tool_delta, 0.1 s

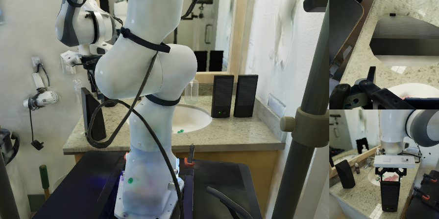R -265 345 917, 1 100 2, -47 -1 88, 87. Camera 526, 0 40 91, 100 0 0

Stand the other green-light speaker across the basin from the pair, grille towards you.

R510501511501500502501
